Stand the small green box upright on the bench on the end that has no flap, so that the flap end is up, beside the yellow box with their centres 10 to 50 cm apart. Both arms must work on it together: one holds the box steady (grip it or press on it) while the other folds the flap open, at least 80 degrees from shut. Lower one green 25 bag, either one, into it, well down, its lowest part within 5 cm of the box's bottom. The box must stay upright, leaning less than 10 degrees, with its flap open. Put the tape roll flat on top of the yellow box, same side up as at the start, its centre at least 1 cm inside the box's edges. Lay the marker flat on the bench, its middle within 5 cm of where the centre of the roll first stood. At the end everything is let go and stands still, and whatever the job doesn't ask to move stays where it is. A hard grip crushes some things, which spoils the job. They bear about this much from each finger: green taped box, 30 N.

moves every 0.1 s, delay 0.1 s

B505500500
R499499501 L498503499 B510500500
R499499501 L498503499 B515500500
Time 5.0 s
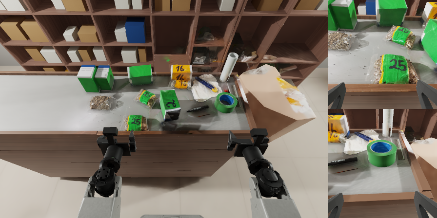C556 R579651324503534594600499497089e569642166 L456651325500535594600498501089e461643166 E500555

L499503499 B518500500
L499502499 B520500500
B520500500
B520500500
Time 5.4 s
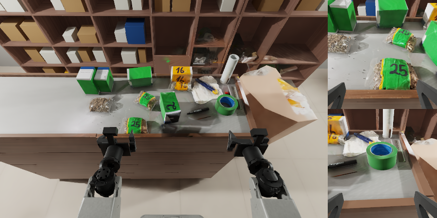C556 R579650323503534594600499497089e570642164 L457651324500535594600498501089e462642165 E500555

B520500500
B520500500
B520500500
B520500500
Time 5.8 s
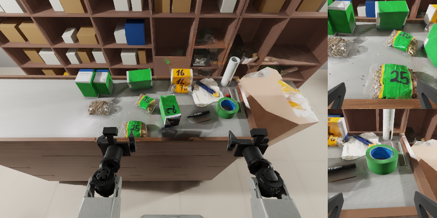C556 R579650323504534594600499496089e568642164 L457651325501535594600498500089e460642166 E500555

B520500500
B520500500
B520500500
B520500500
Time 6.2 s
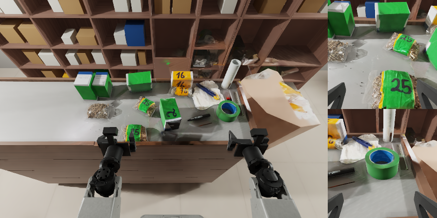C556 R578649322505534594600499495089e564640164 L455649326502535594600498498089e457641166 E500555

B520500500
B520500500
B520500500
B520500500
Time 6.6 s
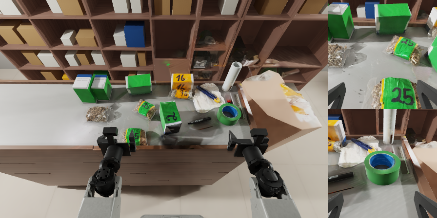C555 R582649326504534594600499496089e571640167 L460649328501535594600498500089e463641168 E500555

B520500500
B520500500
B520500500
B520500500
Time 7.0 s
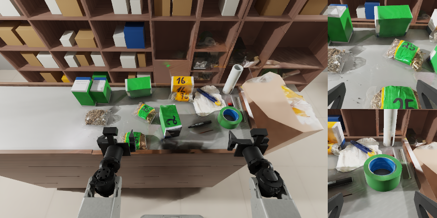C555 R579649328503534594600499497089e569641169 L456650328500535594600498500089e461641169 E500555

B520500500
B515500500
B510500500
B506500500
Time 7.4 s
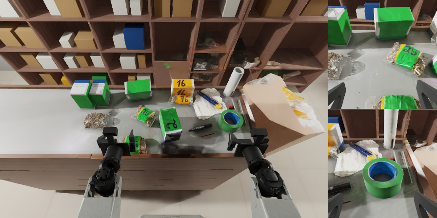C556 R583650321504534594600499496089e572641162 L460650322501535594600498500089e464641163 E500555

hold
hold
hold
hold
R496496498501496500483 L503494501499506505500
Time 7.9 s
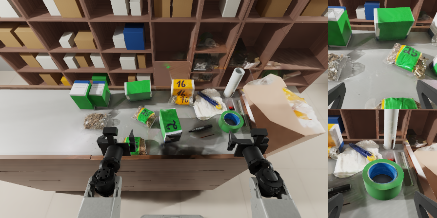C556 R583650321504534594600499496089e572641162 L460650322501535594600498500089e464641163 E500555

R492492496502491500483 L507489502499512510500
R488486494503486500463 L506484503499516514500
R493492495502491500473 L504485503500513512500
R494491494502490500485 L506481504500516514500
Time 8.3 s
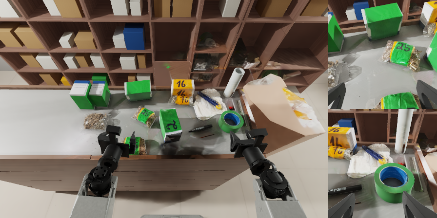C556 R579647320493532595600501507060e577640160 L463649321509538592599507487089e453641163 E500555

R488488493503486500474 L512479503499522517500
R485485491504483500474 L513475503498526522500e414486531
R491487492503486499467 L514473505499529525500e405480542
R492489493502488499483 L517473505498532528500e399473553
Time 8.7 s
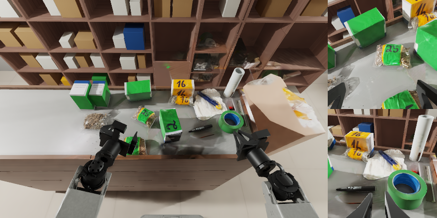C556 R574642317474527593596501527010e588638158 L466643322523542588590524464089e432639170 E500555

R494493496501493500500 L524477505498535530500e396466565
R499497499 L528480506498538533500e396459578
L531483507498541536500e398453590
L534486508497543538500e403448602
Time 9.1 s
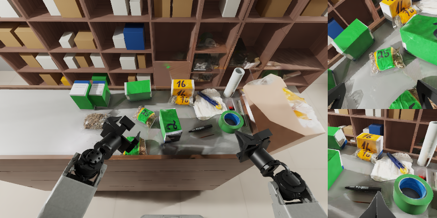C556 R572639316466526590594500535000e594637158 L473638323536549580572539443089e413634182 E500555

L534487509498545540500e411444612
L533488511498546542500e423442619
L531491511498547544500e436442623
L532492511498549546500e450443628
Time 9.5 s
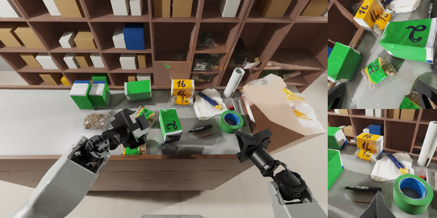C556 R572639316466526590594500535000e594637158 L483635324546557567544551426089e398627200 E500555

L528496511498547546500e461447623
L522497511498544545500e469450616
L520498512498544545500e477452614
L515499512499541543500e484456606
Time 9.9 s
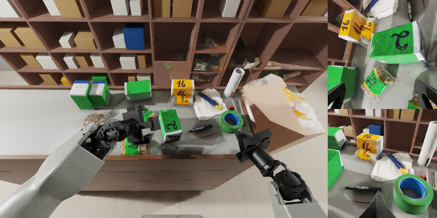C556 R572639316466526590594500535000e594637158 L491634324551564557520556419089e393623214 E500555

L515501513499542544500e492458606
L511501513499538542500e496462597
L512502514500540543500e504465598
L509502515500536540500e507468588
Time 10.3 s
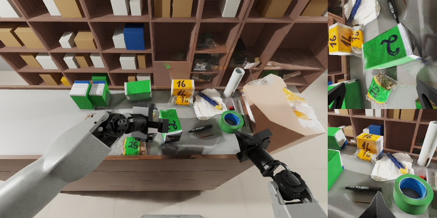C556 R572639316466526590594500535000e594637158 L497635324550575544489556418089e392619230 E500555

L513503516500539542500e516471590
L517504517500543544500e527472597
L522504519500546546500e536472601
L527504519500549548500e545470605
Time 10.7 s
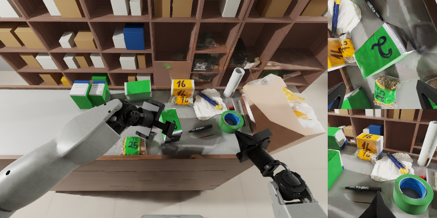C556 R572639316466526590594500535000e594637158 L501637325542585533460550423089e394615244 E500555

L528507521501552549500e550467606
L528509522501554550500e555463606
L525516523502553550500e554461600
L521523523502553549500e553459593
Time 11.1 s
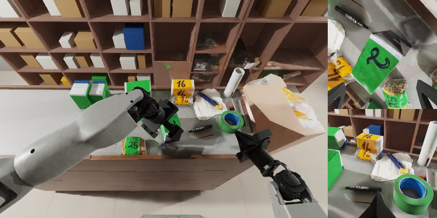C556 R572639316466526590594500535000e594637158 L507640325530593521430536439089e400612259 E500555

L515525522503547544500e546460581
L510525522503540538500e539461570
L505517521504530530500e530467555
L502509519504521522500e522473540
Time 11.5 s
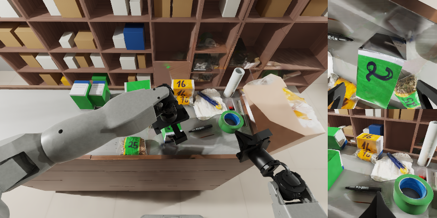C556 R572639316466526590594500535000e594637158 L512647327509599514407514465089e409606274 E500555

L501502516503513514500e514482526
L502495512503505505500
L501495506
hold
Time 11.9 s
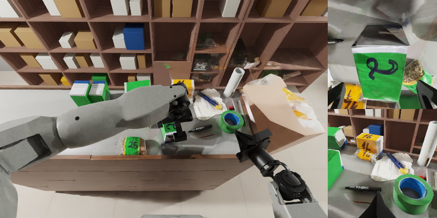C556 R572639316466526590594500535000e594637158 L513648331496598517402500480089e414601283 E500555

hold
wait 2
L499508500
L500515500499499500500
L500520498
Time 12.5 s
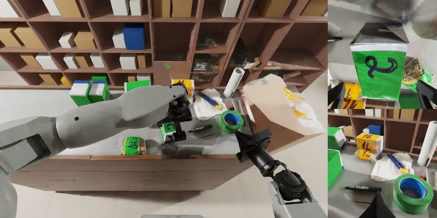C556 R572639316466526590594500535000e594637158 L512649332496598518402500480089e414600282 E500555

L500520499e499493504
L501516499e498489507
L499507503
L499500508
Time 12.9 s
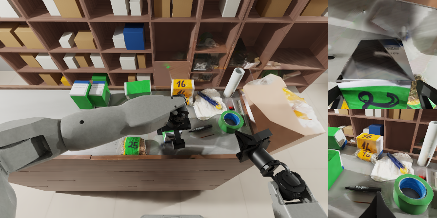C556 R572639316466526590594500535000e594637158 L512659328495599515402498481089e413600282 E500555

L499504505
L500506502e500493505
L500507501e500492506
L499507502
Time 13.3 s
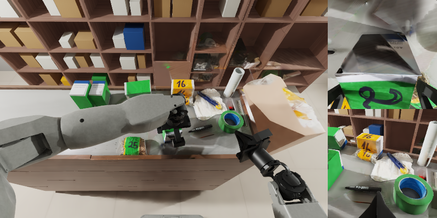C556 R572639316466526590594500535000e594637158 L512660330496599516402500480089e413599283 E500555

L500501505
L500499503501498500495
L501499502500499500495
L501499501500499500492
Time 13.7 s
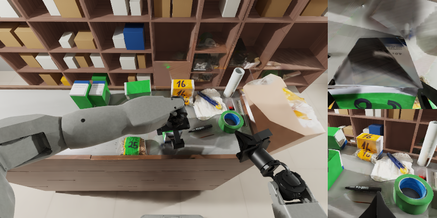C556 R572639316466526590594500535000e594637158 L512662330495599516402499479087e413598284 E500555

L501499501500499500492
L501499501500500500492
L500499501500500500492
L500499501501500500492
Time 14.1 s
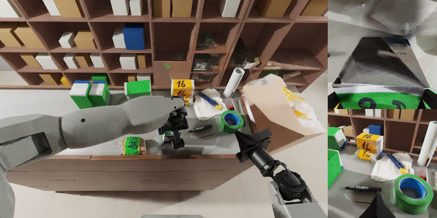C556 R572639316466526590594500535000e594637158 L512662330495599516402499479075e413598284 E500555

L500499501500500500492
L501500500500500500495
L500500501500500500495
L501500500500500500506
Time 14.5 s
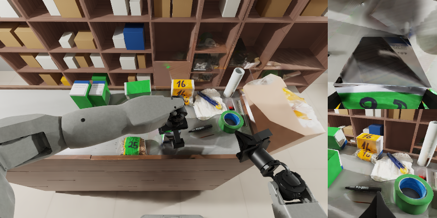C556 R572639316466526590594500535000e594637158 L511662330495599516402499479073e413598284 E500555

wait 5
L500488500497497496500
L500475500493494492500
L498469503489490487500
L495472505486487485500
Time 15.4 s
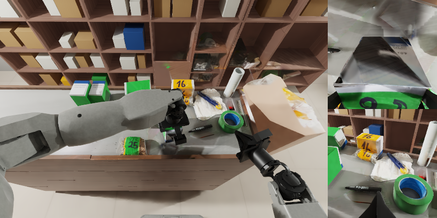C556 R572639316466526590594500535000e594637158 L513656330502600509404505473073e412597283 E500555

R488501500500498500500 L494480504483485483500
R476502499500497500500 L494487504482485482500e483499488
R463502499500495500500 L493494503481484481500e484503485
R457501500501494500500 L492495505482484482500
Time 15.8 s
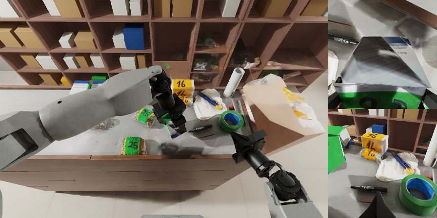C556 R566640315463527589592501538000e593637159 L513645332528595489414520453073e407596281 E500555

R456500502501494499500 L493499506482484482500
R456502502501495500500 L494503505481485481500
R456502501500495500500 L495506504481485481500
R456503501500495500500 L494507503481485481500
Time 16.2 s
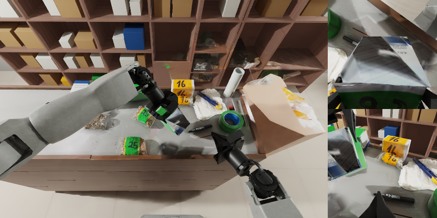C556 R547640315455525586588500547000e591639162 L512642335556579475433525430073e403600274 E500555

R455503501500494500500 L495507503481485481500
R456503502500494500500 L495508505481485481500
R456504503500494499500 L495513504481485481500
R457504503500495499500 L496516503481485481500e506529474
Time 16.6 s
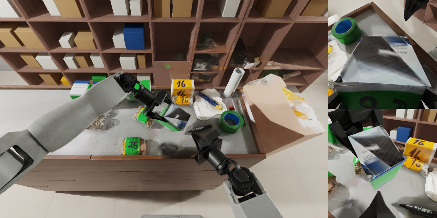C556 R529641314447526581584501555000e587642166 L511642337580553471456519412073e402607267 E500555

R462503507500496500500 L497520502482485482500e509530473
R468504511500497500500 L500522501481485481500
R477505518 L501525499485488484500
R483505523 L501527498488492489500
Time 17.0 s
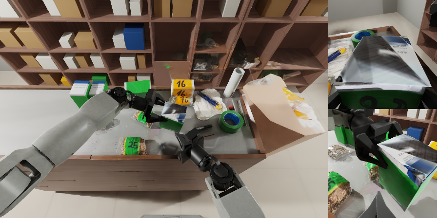C556 R514643316442526577580501560000e582645173 L510647340595524480479505402073e404616259 E500555

R488505525 L502522498493495493500
R490504523 L501515501497497496500
R492503517 L500508501
R494502512 L501507500
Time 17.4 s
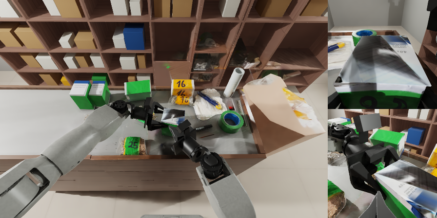C556 R509645325442526578580501560000e578648181 L510656339598515485485497401072e407621255 E500555

R497501506 L500505500
R499502503 L500503500
R500502501 L500503500
R500502500 L500503500
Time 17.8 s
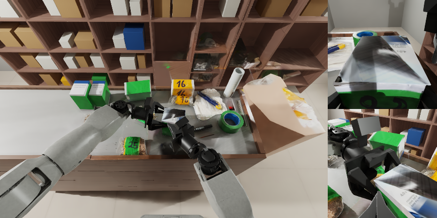C556 R508645327442526578580500559000e576649184 L510656339598513485485497401072e408621255 E500555

R501502500 L500502500
R501502500 L499502499
L499502500
hold
R501507504
R502513508
R503513511
R502506512
R502496510
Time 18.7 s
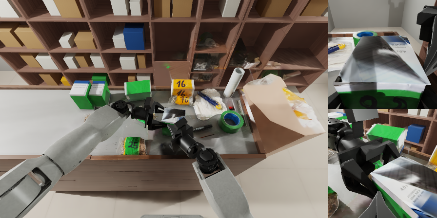C556 R508650329443527577581500559000e576649186 L510656339598513485485497401072e408622255 E500555

R502490507
R501485504
R501482503
R500479505
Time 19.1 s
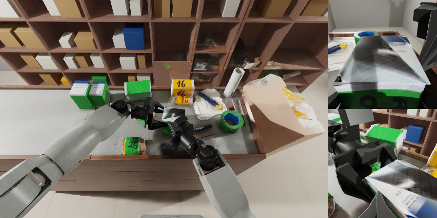C556 R508648331443528577581500559000e576649188 L510656340598513486486497401072e408621255 E500555

R501479507
R501480509
R502480511
R502487503
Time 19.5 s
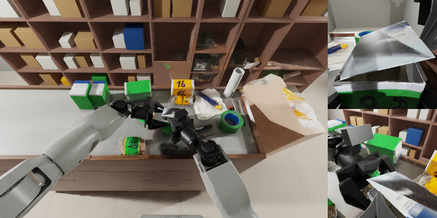C556 R508641333443527577580500560000e575650191 L510656340598514486486497401072e408621255 E500555

R501492494
R501503494
R501514496
R502511507
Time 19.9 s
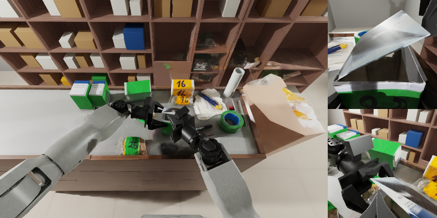C556 R508638333442526578580500560000e575650191 L510656340598514485486497401072e408621255 E500555

R503504514
R503490516
R504477518
R502474521
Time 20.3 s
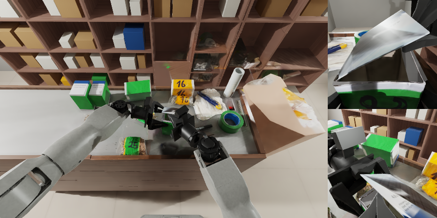C556 R509641336443528578581500559000e575650195 L510656340598514485486497401072e408621255 E500555

R502474525
R503482528
R504490526
R503497521
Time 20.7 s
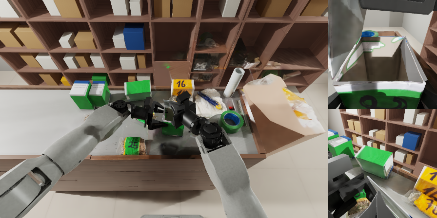C556 R510632346443526578581499559000e573651204 L510656340598514485486497401072e408621255 E500555

R502498513
R501500510
R501502509
R502503510
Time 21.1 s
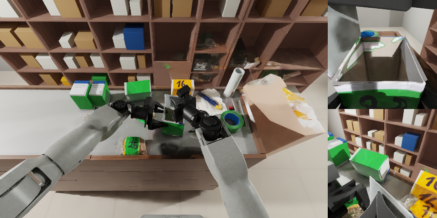C556 R510632350443526578581499559000e573651210 L510656340598514485486497401072e408621255 E500555

R502501509
R502500509
R501501508
R501501508
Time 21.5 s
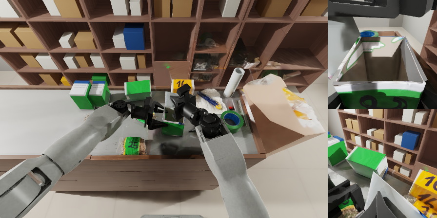C556 R511634354443527578581500559000e573651212 L510656340598514485486497401072e408621255 E500555

R501500506
R501498503
R501498501
hold
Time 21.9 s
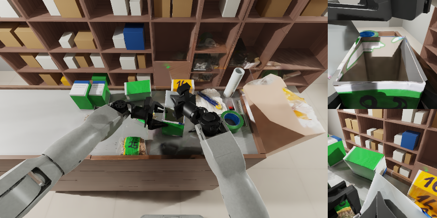C556 R511635355443527578581500559000e573651213 L510656340598514485486497401072e408621255 E500555

hold
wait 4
R505497488499499499500 L500501500500500500518
R511494475498499498500 L500502500500500500518
R520493463496500497500 L500502500500500500512
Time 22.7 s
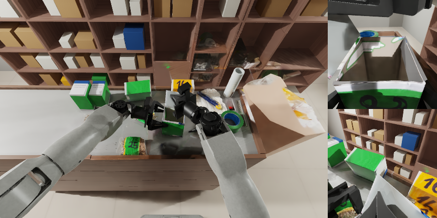C556 R512632354443527577580500560000e574651212 L510656340598514485486497401082e408621255 E500555

R526500457494500495500
R534506465492499493514 L487499502501501501500
R540509477490499491509 L474496503501501503500
R551514493488500489517 L462495508503502509500
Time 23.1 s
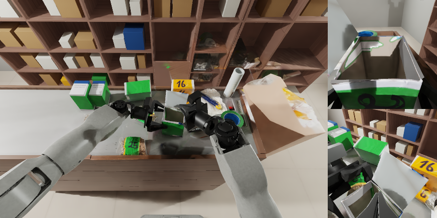C556 R522632339443537573579501561005e583650203 L509656339598514484484497401088e407621255 E500555

R554516501488499489509 L455494511505503514500
R555515503488499488517 L459492517508505520500
R556517504488499487512 L465491518509507524500
R560522502486499487517 L472493518510508526500
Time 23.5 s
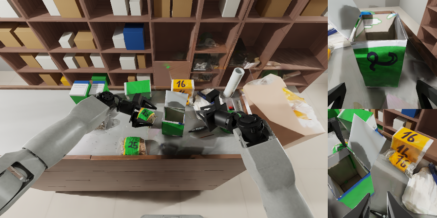C556 R542637338449556565579500562024e600647207 L492657344591537481479500402088e400613257 E500555

R540513502490500491512e621431537 L485491512506504515500
R550517501486499488507e628419543 L486491512506504515500
R568524503483499485512e631406549 L483503510506507521500e500486513
R586531504480500481511e634390552 L479507512508509527500e502484517
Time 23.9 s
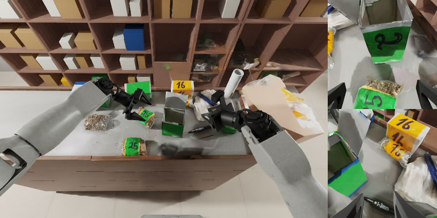C556 R541642341450563559577501564040e614640216 L478659351576562479471503404088e392606266 E500555

R592541505478501479508e625387552 L485502516509507525500
R596549504477501478500e612388550 L488499519510508524500
R594554504478502479500e596397545 L492503514509508521500
R593558505479504479500e580407540 L494507510507506519500
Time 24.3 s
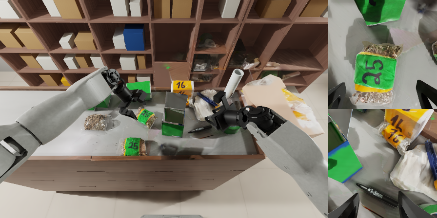C556 R547648341452572551574502567049e632627224 L470663356546587481459502409088e393601272 E500555

R586552506483505481500e565419533 L498508505505504514495
R576544506487505484500e551432526 L501510501503503510495
R562529507491505488500e536450517 L503504500502502504500
R544513507496504492500e522467509 L502500500
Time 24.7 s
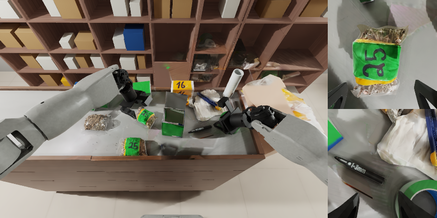C556 R562662340462584539575503566049e646612232 L469667358528595485454499411084e395599276 E500555

R523498508500502496500 L501497500
R503494504 L501497501
R497500498 L501498501
R498501497 L501498501
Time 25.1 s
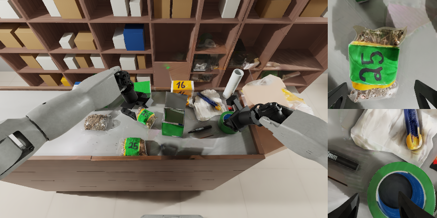C556 R572663343469587539577499563049e651604234 L469668357527595484453499411084e395599276 E500555

R499500498 L500498500
R499499499 L500498500
L500498500
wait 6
L507502502501504502500
L513506505502508504500
